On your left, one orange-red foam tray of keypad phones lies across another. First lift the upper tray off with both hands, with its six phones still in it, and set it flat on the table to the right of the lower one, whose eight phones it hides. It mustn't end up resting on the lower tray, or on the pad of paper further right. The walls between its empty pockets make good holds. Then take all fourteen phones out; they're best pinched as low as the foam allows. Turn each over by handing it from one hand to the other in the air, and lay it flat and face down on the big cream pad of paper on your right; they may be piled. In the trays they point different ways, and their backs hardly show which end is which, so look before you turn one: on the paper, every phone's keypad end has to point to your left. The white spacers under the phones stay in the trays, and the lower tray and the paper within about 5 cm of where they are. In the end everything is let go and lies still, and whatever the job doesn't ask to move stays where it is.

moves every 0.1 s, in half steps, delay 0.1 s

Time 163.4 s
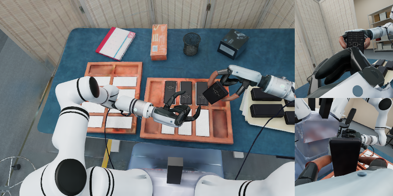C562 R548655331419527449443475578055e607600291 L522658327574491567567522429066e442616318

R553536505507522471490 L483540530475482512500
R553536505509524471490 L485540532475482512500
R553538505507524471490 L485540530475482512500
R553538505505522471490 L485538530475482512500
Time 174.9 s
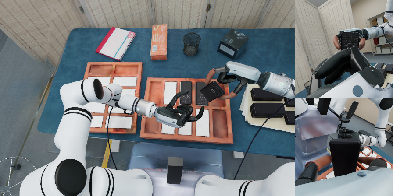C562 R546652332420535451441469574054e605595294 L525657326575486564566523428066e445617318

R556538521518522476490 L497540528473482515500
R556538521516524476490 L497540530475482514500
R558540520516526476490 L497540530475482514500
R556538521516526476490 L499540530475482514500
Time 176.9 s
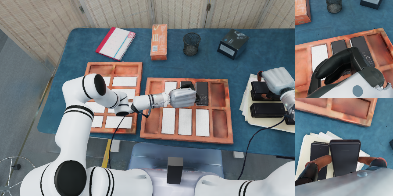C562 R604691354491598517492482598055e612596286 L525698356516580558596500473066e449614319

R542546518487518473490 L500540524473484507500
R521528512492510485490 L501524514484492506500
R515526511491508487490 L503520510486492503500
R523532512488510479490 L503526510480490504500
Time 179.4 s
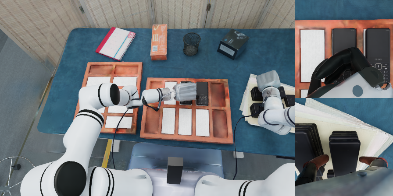C562 R614710358526596498505501600064e598608299 L525716362502595530600501491066e457621316

R500486500 L500500502500500500469
R492470499505500506500 L500500500500500500485
R486460499507502513500 L500500500500500500485
R474460499512504521500 L500494500500500498485
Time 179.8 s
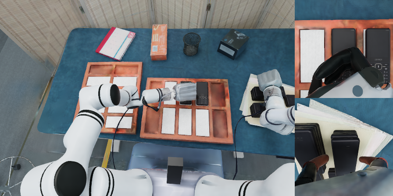C562 R613705358522598500505499600065e600605298 L525716362502595530600501491054e457621316

R466464497515504527500 L500488500
R457472494515504529500 L502474502494496497490
R457474494515506529500 L504462504487492493490
R455476494515506531500 L509454507481490486490
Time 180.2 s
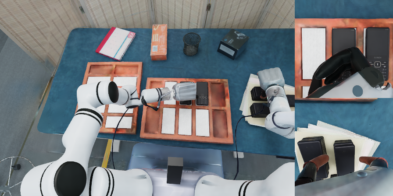C562 R604699357501599510510490599065e604601295 L525712361504597525600498494054e456618317

R455476496515504531500 L511456505474486482490
R455478494515504531500 L514456503474486482490
R455480494517504530500 L518456502474486482490
R455480494517506528500 L518456504474486480490
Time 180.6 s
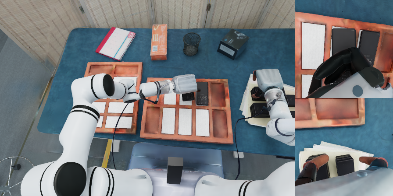C562 R595694356479595522517481597065e608603291 L527704361514599505599486507054e454613319

R453482493515506529500 L520456502472486481490
R451482495515504531500 L520456502472486481490
R453482495515504531500 L520458504474486482490
R453480493515506531500 L520458502474486482490
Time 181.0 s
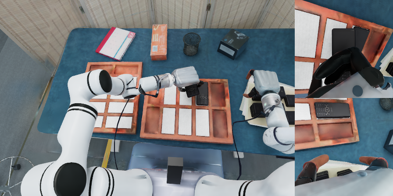C562 R585690355460585534525475593065e610608287 L531696361528595486594475522054e453610320

R451480493515506531500 L520458502472486481490
R451482495515504531500 L520460502472486481490
R451482495515504531500 L520460502472486483490
R453482495517506530500 L520458502472484483490
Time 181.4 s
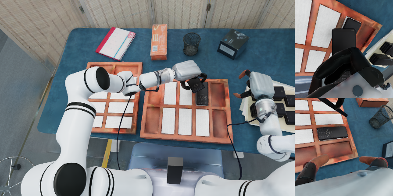C562 R575686354444570544534472590065e610616284 L535688361543585470587470538054e452607321

R455480496517506530500 L520458504472484483490
R453482497515506531500 L520460502472486481490
R454480499515506531500 L520460502472486481490
R452482501515506531500 L520460500472484481490
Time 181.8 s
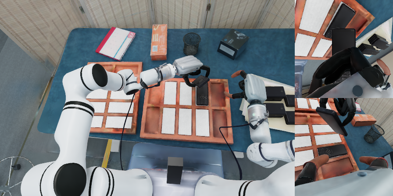C562 R565682354432550553545471585065e608626281 L539680360557571458578468554054e452605321

R454482502517506530500 L520460502472484483490
R472490503510502517500 L512476501483492490490
R477494506508502515500 L512480501485492489490
R473490511512504521500 L516476498479490486490
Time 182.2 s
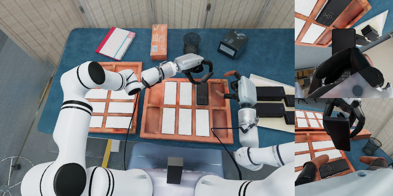C562 R558679355427533559552471581065e604634279 L542675360567558454570471565054e451604321

R472494505510504519500 L512478499483490488490
R483496508508504515500 L508484501487492491490
R485496510508504515500 L510486499485492491490
R485498510507502511500 L510486499487492491490
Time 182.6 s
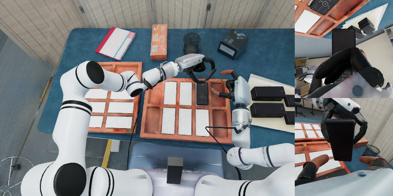C562 R553678356424519563557474578065e600639279 L544672360574547452564474572054e450604321

R488498505505500508500 L508490499491494493490
R491498507503500506500 L508494499493496495490
R487498509502502504500 L510496495496498496490
R487498509502500504500 L509496493
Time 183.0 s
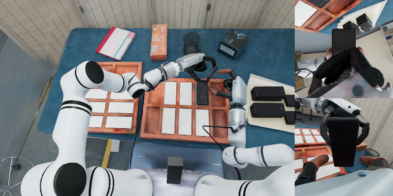C562 R551677357424514564559474576065e597641278 L546670359577542452561476575054e450604321

R490498505 L508496495
R494500505 L508498497
R496500504500500500490 L506498497
R498500502500500500490 L504498498
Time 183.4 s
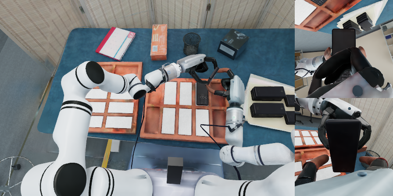C562 R550677358424513563559474576065e596642279 L547670359577542452561476576054e450604321

L502496502
L504496500
L504496500
hold
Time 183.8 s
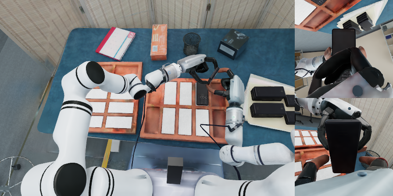C562 R550677358424513563559474576063e596642279 L547670359577542452561476576054e451604321

hold
R498500500500500500473
R500500500500500500473
R500500500500500500485
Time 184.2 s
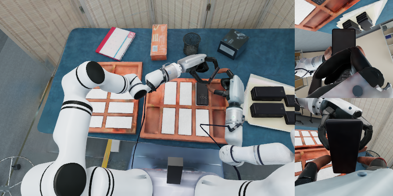C562 R549677358424513563559474576054e596642279 L547670359577541452561476576054e451604321

R500500500500500500485
R500500500500500500485
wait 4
L500500500498500500524
L500500500498500500524
L500500500500500500512
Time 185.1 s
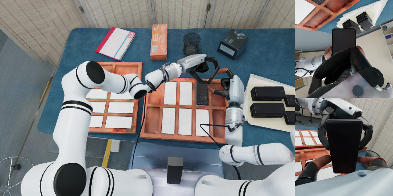C562 R550677358424513564559475576054e596642279 L547670358577541451561476576064e451604321

L498502500500500500505
hold
hold
hold
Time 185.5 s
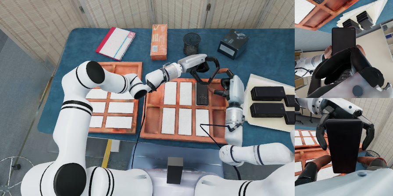C562 R550677358424513564559475576054e596642279 L547670358577541451561476576065e451604321

R508500495 L494500505
R513502491 L491500507
R530506483495500492490 L483502512503504506500
R544510480493500487490 L478504518507508511500
R554512481490498477490 L479516516514514517500
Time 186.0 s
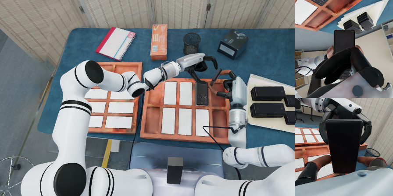C562 R555679356424518563558474577054e600639278 L544670361575544450563477574065e451603321

R554514481485496469490 L487528507518520520500
R556514480483494470490 L492536501520522522500
R557516482483494470490 L498538498522522522500
R557516482483496468490 L502538496524522520500
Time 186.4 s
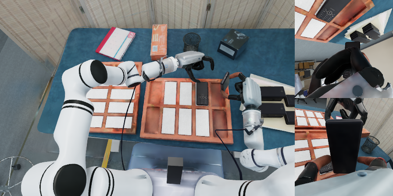C562 R566682352429542556548470583054e608629277 L542676363560561448576478561065e454603321

R555514483483496468490 L503536494526522518500
R553514483483494468490 L503536494526522518500
R553514485483494468490 L503536494526520516500
R553514485483494468490 L505536493528520515500
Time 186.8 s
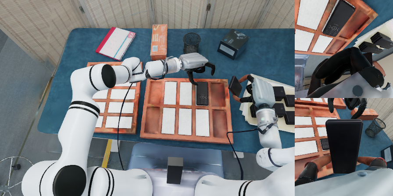C562 R577685348440565547537471588054e613618278 L542683363544577454587477545066e459606320

R553514485483494468490 L505536491525518514500
R555516483483496468490 L505534491527518513500
R555516483483496468490 L505536491527518513500
R553514485483494468490 L505534493527516513500
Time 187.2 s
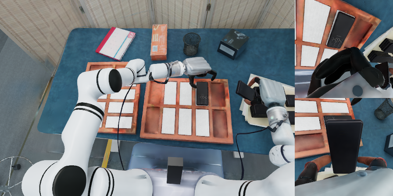C562 R589689345457583536527474593054e615609280 L543690362530589466594479528066e462609319

R553514485483494468490 L503536494529516513500
R553514485483496468490 L505536493527514511500
R553516483483496470490 L507534493527514511500
R551514485483494470490 L506534495527514511500
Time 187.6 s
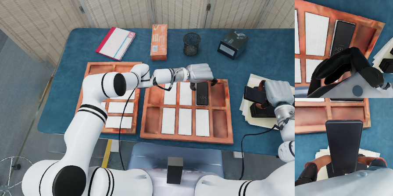C562 R599692342477595523518480596054e614602282 L543698361518597485598484513066e464612318

R553516483483494468490 L505534493527514509500
R553520485485496467490 L503536494529512511500
R551524485483496468490 L503536494529510511500
R527514493490498481490 L501522494515504505500
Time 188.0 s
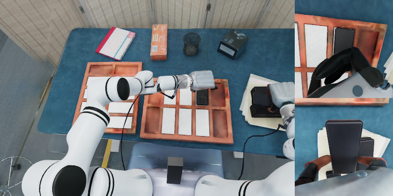C562 R611696338501599510510489599054e613600285 L544705361509599508600491499066e465615317

R520516496492498483490 L501520494513504505500
R525524493488496477490 L500520500521508508500
R521522492490498483490 L503520494515506507500
R512520497492498485490 L502518496515504505500
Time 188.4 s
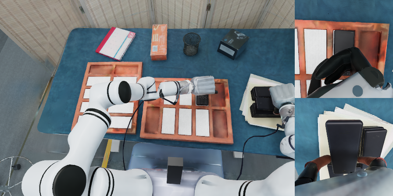C562 R615700337514599504507495600054e610601288 L544708360505598519600496494066e466618316

R508522497492498483490 L500516498515504505500
R504518500493498487490 L499516494511504505500
R502512500495498490490 L500510496508502503500
R502512500497500494490 L500510496
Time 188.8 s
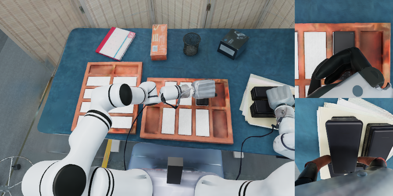C562 R616703337524597499505500600054e608605291 L544711360503596529600499491066e466621315

R500514500 L500510496502500502500
R502514500498500496490 L500510500
R502508500 L500508500
R500506500 L500506498
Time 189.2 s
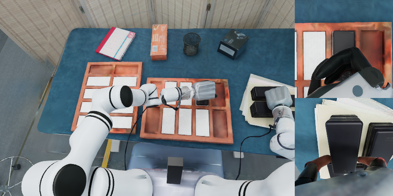C562 R616706337526596498505501600054e607607292 L545712360502595530600500491066e466622314

R502506500 L500506498
R502506498 L500504498
R500504498
hold
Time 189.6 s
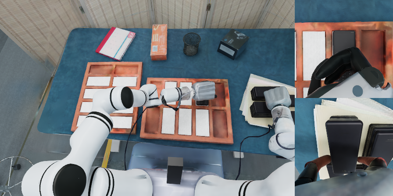C562 R616706337526596498504501600054e606607292 L544713360502595530600500491066e467623314

hold
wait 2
R502500498500500500526 L500510498
R502500498500500500526 L500520498
R502500500500500500511 L500518496500500500494
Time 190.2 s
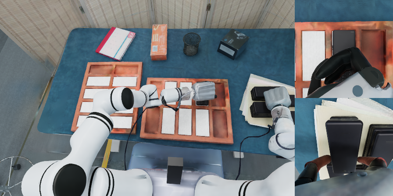C562 R616707337526596498505501600064e606607292 L544715360502596530600500491066e467624313

L500510498500500500494
R500492500 L500502502500500500467
R500484500 L500500502502500500469
R490470503505502506500 L500500500502500500485
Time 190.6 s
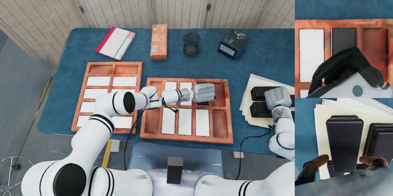C562 R616705337526596498505501600065e607606291 L544716360502595530600500491054e467626312

R482460506507502511500 L500500500500500500485
R469462509512502521500 L500496500498500500485
R461466512515504529500 L500490500
R457472510515504531500 L500476500496498496490
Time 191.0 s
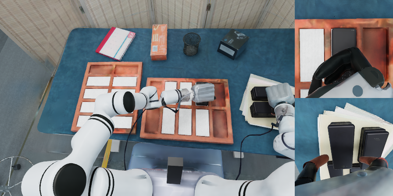C562 R610698338512599505508494600065e609601290 L544716359502596529600500491054e467625313

R455476512515504529500 L502466504489494493490
R453480513515504529500 L503458508481488486490
R453480513515506531500 L503456506474486482490
R453480513515506531500 L500458504474486482490
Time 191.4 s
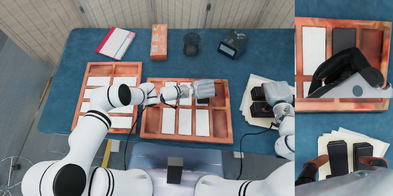C562 R601694341490598516514485598065e612601286 L545708359509598515600491499054e464620315

R451482513515504531500 L499458506474486482490
R451484511517504530500 L501458506472484481490
R451484511517504530500 L499458506472484483490
R451484511515504531500 L500460504472484483490
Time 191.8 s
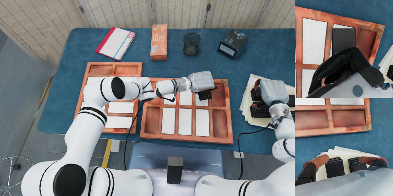C562 R591690344469591528521478595065e613605284 L544701359521598495597480513054e461615318

R453482513515506529500 L501458506474486480490
R453482513515506531500 L501458506472486481490
R449482513517504530500 L499460506472484483490
R451482513517504528500 L499458506472484483490
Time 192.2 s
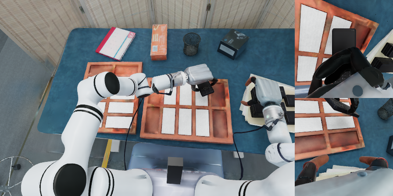C562 R580686346452578539530473591065e613612281 L544693360535591478591472529054e458612319

R451484513515506531500 L499460506472484481490
R453484515515506531500 L499460506474484480490
R451482513517504530500 L500460504472484481490
R451482513517504530500 L500458504472486483490
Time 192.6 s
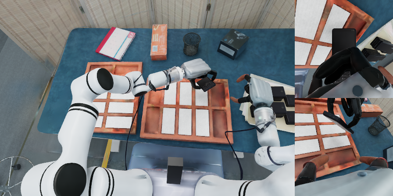C562 R570683349437560549540470587065e611621280 L544685360550579464583468546054e454609320

R451484515515506531500 L499458506472486483490
R451484517515506531500 L500460504472484483490
R451484517517506530500 L500460504472484483490
R473492511510502517500 L500476504483490488490
